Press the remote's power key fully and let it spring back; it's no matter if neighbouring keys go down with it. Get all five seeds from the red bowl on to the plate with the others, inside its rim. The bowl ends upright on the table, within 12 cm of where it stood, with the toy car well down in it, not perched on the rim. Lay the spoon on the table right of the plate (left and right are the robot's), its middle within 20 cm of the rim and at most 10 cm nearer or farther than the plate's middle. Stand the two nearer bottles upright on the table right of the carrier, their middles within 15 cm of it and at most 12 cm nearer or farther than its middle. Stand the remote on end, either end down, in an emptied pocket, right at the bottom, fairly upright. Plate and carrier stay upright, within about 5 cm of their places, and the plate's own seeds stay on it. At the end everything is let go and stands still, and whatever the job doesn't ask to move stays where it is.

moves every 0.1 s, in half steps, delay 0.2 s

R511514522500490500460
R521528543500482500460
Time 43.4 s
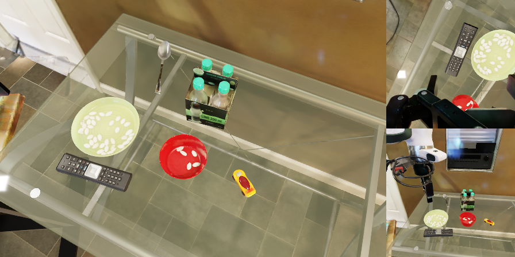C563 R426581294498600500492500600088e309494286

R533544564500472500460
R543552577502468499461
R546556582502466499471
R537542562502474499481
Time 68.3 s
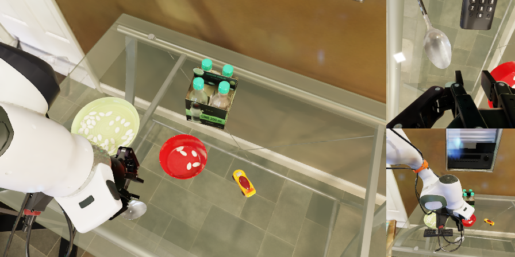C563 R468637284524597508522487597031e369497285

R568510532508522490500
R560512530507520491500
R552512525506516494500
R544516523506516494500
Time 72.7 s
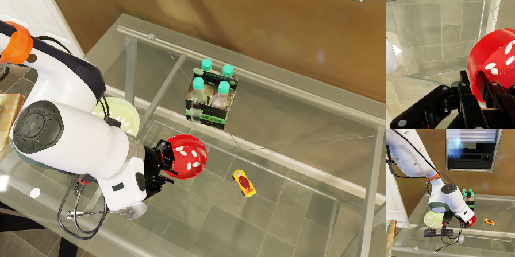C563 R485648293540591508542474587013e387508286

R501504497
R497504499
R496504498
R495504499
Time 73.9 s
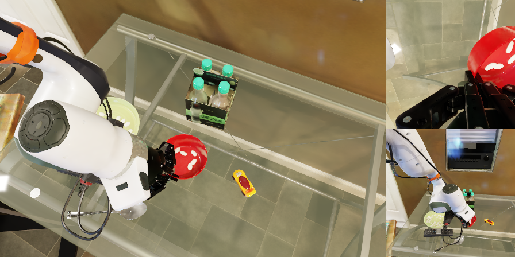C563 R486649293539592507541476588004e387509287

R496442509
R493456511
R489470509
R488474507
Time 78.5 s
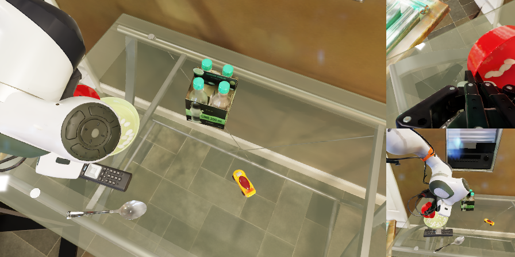C563 R419628320442569543573520565004e371498289

R536514521517524553496
R544512518517524553496
R547512516518524550496
R543508514514518536496
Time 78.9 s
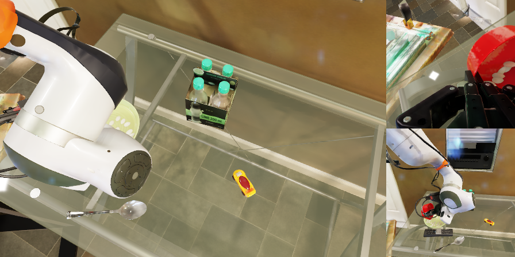C563 R419629321432551553573535559004e384506288

R540504513512516532496
R539494514512516532496
R540488516512518532496
R540490513512518532496
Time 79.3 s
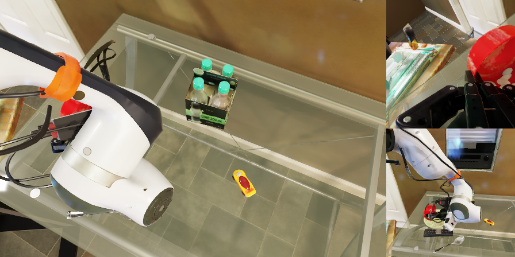C563 R422632321429536560570545556004e395515285

R541492510513518534496
R535494512511514526496
R530496512509510515496
R524496513507508508496
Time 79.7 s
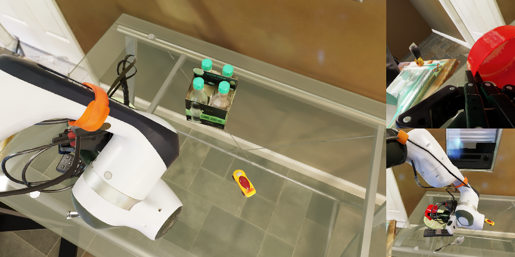C563 R425630321428521567565555552004e401523283

R521490515507506503496
R519488517505506501496
R519488517505506501496
R514492512504504502496
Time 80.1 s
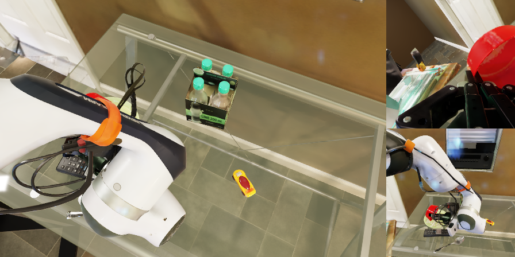C563 R426631321429517568563557552004e403527282

R508498509
R503502505
R499502503
hold
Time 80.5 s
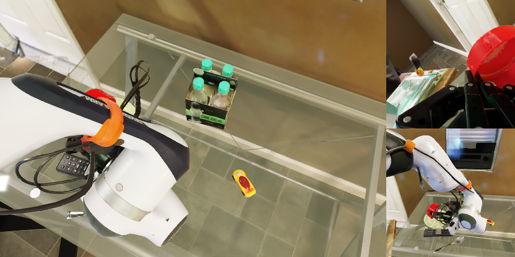C563 R428630323430515570564557552004e404527282

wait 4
R494500501498496489496
R488502500496494481496
R479504501492488467496
R468506501488482453496
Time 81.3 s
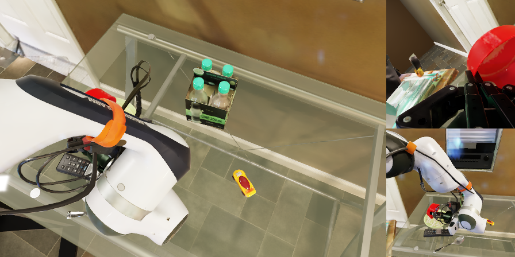C563 R428630323430514570564556552004e404527282

R455500499483478445496
R444492501483476440496
R441486498482474439496
R440482494484474438496
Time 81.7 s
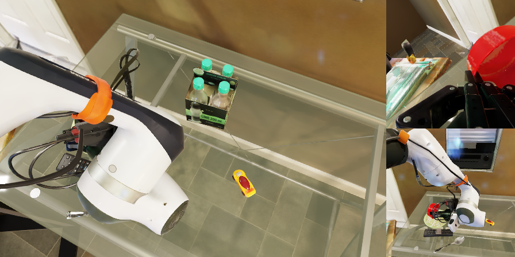C563 R428631324430528565570547554004e399521284

R448482487484474438496
R455484480484476438496
R471488471484476438496
R483490464484474438496
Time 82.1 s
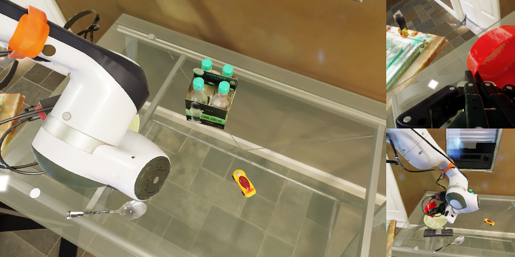C563 R424629325433548556573534559004e388509288

R498496454485474437496
R514502450486474438496
R529508443485472439496
R540510439485472439496
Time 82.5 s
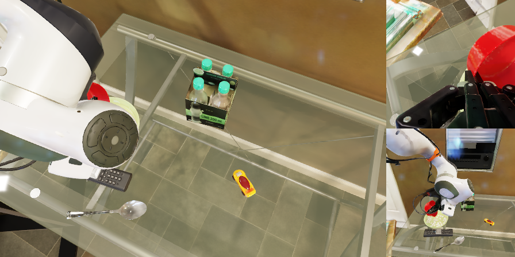C563 R425627321446571544574516565004e372499289

R551512437486472441496
R558512437487472443496
R542508449488476456496
R544508448490478460496
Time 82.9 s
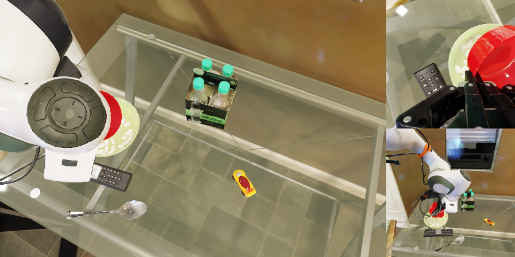C563 R434628313463586535570501571004e365495288

R551510441489476458496
R550510443490478460496
R554508438488478461496
R560508436487478459496
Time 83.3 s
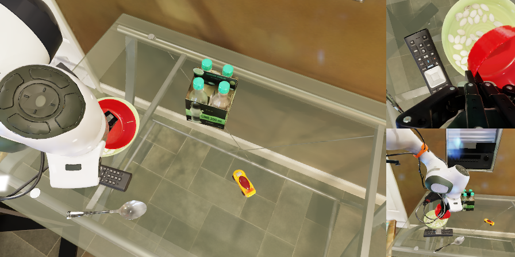C563 R444629307478593528564492576004e363495288

R560508436488478461496
R564510436488476461496
R568514434488476461496
R567516437486476462496
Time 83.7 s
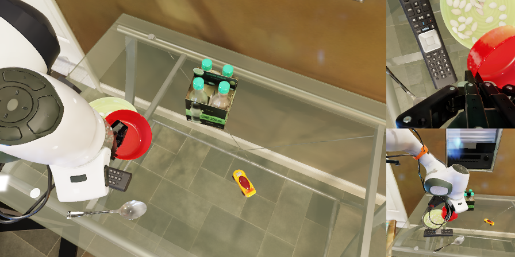C563 R454630300493597523557484581004e363495287

R571526439486478462496
R573532443486478462496
R571536444488478461496
R570546446487478463496
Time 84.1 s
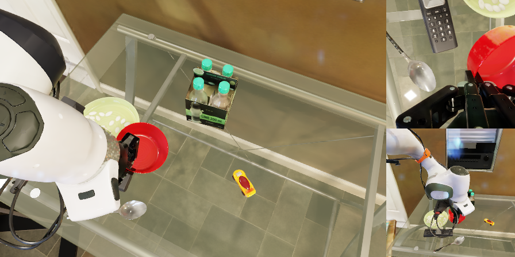C563 R465631291509598518548479586004e366496287

R565552452487480466496
R560550457487482470496
R556546464489482474496
R545534471489484478496
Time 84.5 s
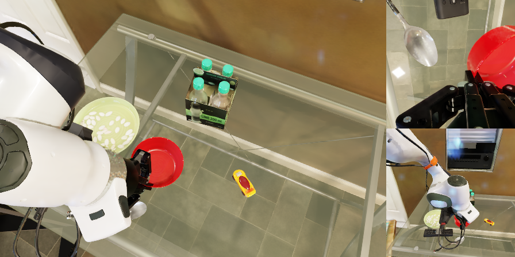C563 R474638285524596516538475589004e373499286

R538528475490486483496
R531524477489488486496
R524520481490490487496
R520518483490490487496
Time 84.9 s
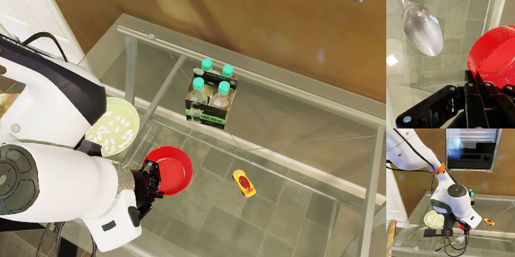C563 R479643282531594516533474591004e380503284

R518516483490492487496
R517516481491492489496
R517516481489492490496
R514514480489492490496
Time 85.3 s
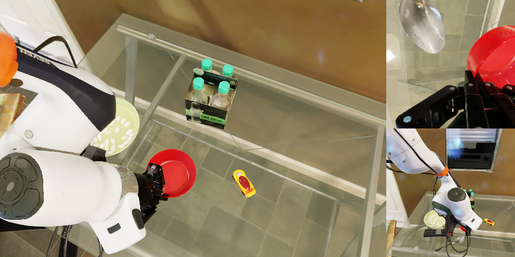C563 R481646281533593516531473591004e383505282

R512508481490492492496
R510504485490492492496
R507500484490492494496
R503500486490492494496
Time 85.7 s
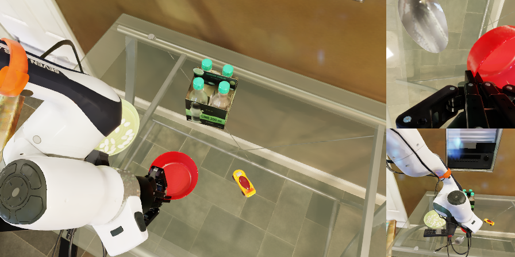C563 R482648280535592516530472591004e385507280

R503500486490492494496
R503500486490492494496
R501500490491494496496
R499500494493496497496
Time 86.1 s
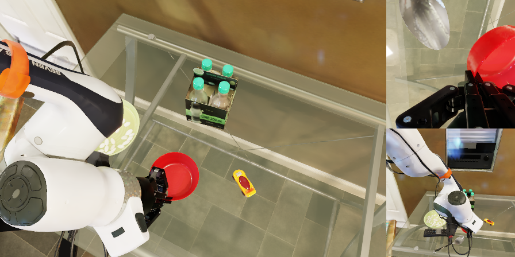C563 R483648280536592516529473592004e386507280

R498502497
R495504499
R495504499
R493504500
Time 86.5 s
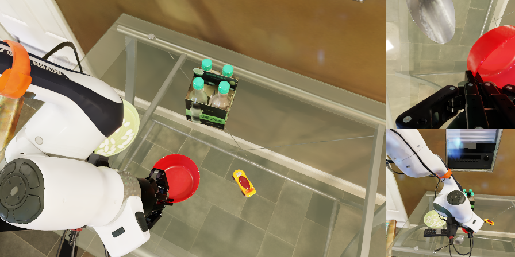C563 R484648279537592514526476593004e386508280

R493504500
R493504500
R493504500
R493504500
R494504501
R496504500501500502526
R496502500501500502526
R498500501500500500525
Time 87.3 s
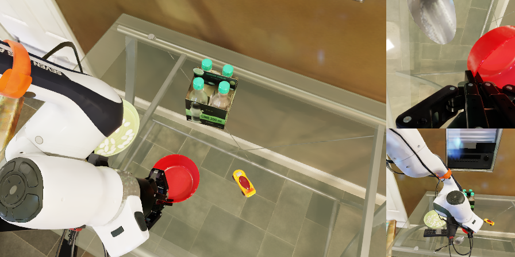C563 R483648278537592513526476593005e386508280

R504494500500500500515
R509488499501500497505
R510488501
R510488501
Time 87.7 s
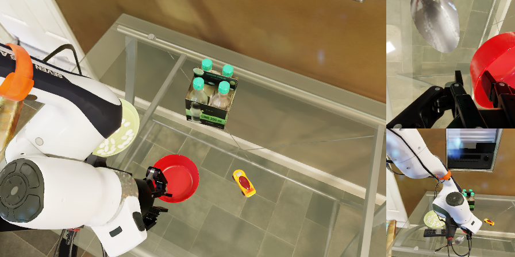C563 R482650279536592513526476594031e386508280

R510488501
R508490502
R504492502
R501496502
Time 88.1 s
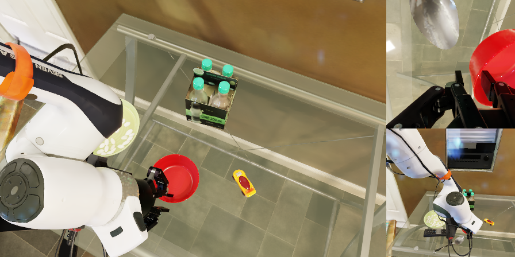C563 R483649278537592513526476594030e386508280

hold
R497470499
R497442499
R520430507501510506528
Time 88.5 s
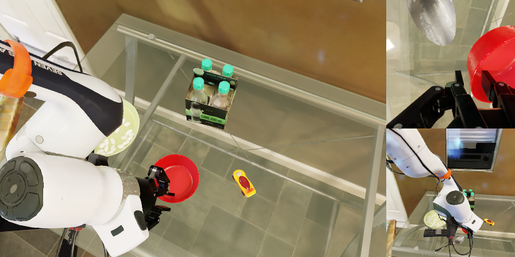C563 R484648279538592513526476594030e385507280

R541430518502520515528
R543446525501524518526
R558474531501530521516
R569500526500534523507
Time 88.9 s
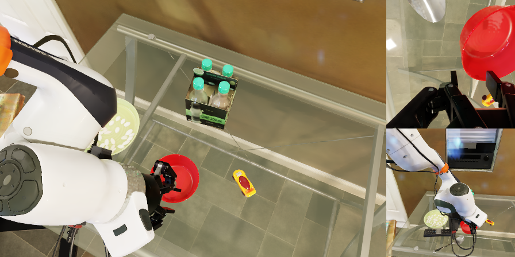C563 R488639279537592512530476592047e382505284

R571518518498534524500
R584530513495536524500
R592538510495536526500
R589538509494534525500
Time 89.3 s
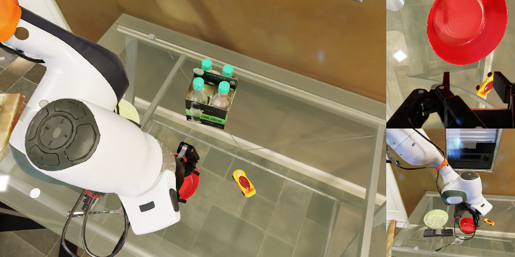C563 R497634284530595509546477586059e384506291

R595536511494534525500
R599534511491536524500
R593532507491534524500
R589534505490534522500
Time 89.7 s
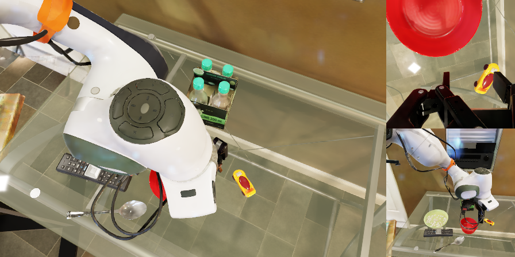C563 R508636288521597506562481577059e393514296

R579536504489532521500
R570536500489528521500
R560534499488524519500
R546530496488518514500
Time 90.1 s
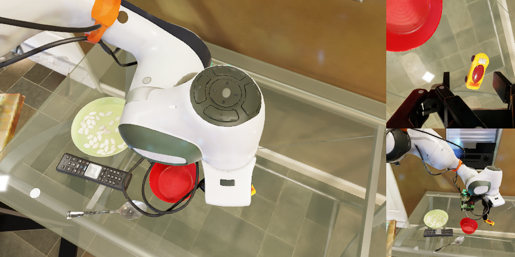C563 R519638291513599505574487566059e401525298

R537532492487516513500
R528534488488516512500
R521532485489516513500
R519532484489516513500
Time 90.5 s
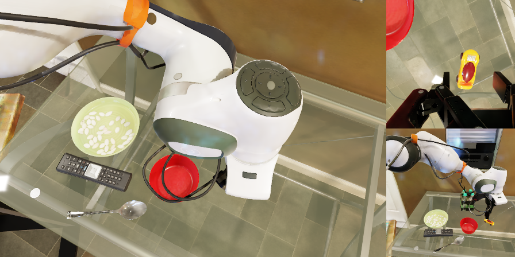C563 R525640293508600504580491560059e407534299

R517530485488514512500
R518530487490514511500
R513530487490512511500
R509526488489510509500
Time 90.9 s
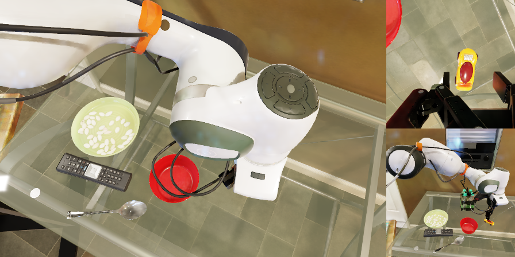C563 R528643293504600503583495555059e410541299

R506520487490508506500
R502516487490506506500
R497514488490504506500
R497512488490504506500
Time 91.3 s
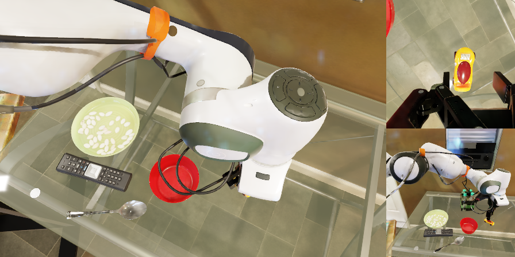C563 R529645293503600503585496552059e412545298

R496512486490504506500
R497512488491504505500
R500510493493502504500
R501506497
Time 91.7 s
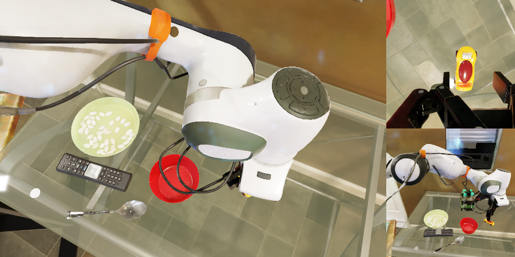C563 R529645292501600501586499551059e412547298

hold
hold
R498496501
R498496501
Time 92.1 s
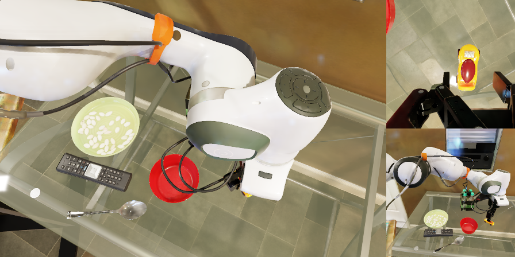C563 R529647292500600498586501551059e413549298

R496498500
R497498502
R497500502
R496500500
R496500500
R496500500
R496500500
R498516497499504498500
R500532493498506497500
R503544493498506497500
R508552493499504494500
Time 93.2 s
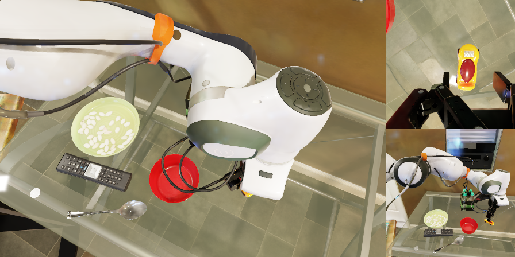C563 R529647292500600498586501550059e413550298

R511548496499502494500
R513544499499502494500
R514532501500502493500
R515522502500502493500
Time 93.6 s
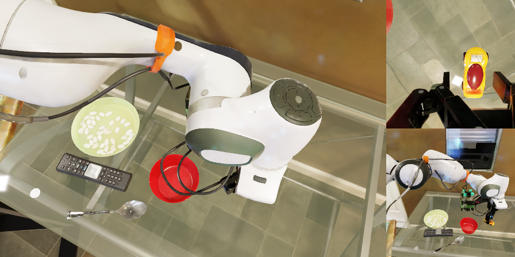C563 R528653290499600497587503549059e414551298

R515514502500502493500
R516508504500502493500
R516508504500502493500
R515508502500500493500
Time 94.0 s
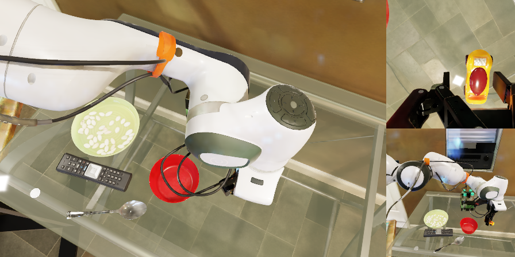C563 R528656290499600496587503549059e414553299

R515508502501500495460
R512508500501500495460
R508506502502500496460
R505504501503500498460
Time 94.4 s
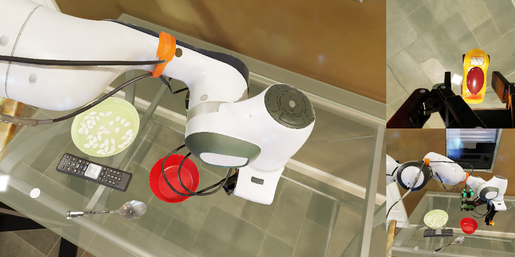C563 R529656290500600496587502549051e414553299

R502500503502502499464
R500500504503502501468
R499500503503500501468
R499500503503500501468
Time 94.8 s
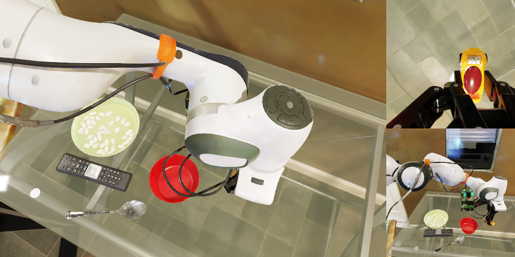C563 R530656290502600496587501549032e414554299

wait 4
R498472501
R498444501
R478406502500490500490
R454376502501482502490
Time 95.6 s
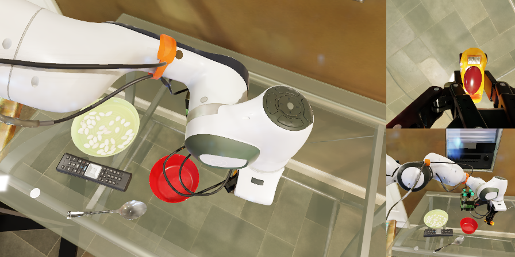C563 R530656291502600497588500548032e414553299

R417390501500470504490
R386416500499462505490
R380448502497462507490
R371468502496460505490
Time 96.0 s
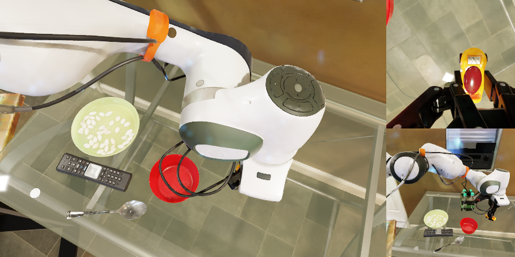C563 R529643291504600499584497555032e411543299

R367478503495458503490
R376480499495460503490
R373474499496458500490
R374470496496456500490
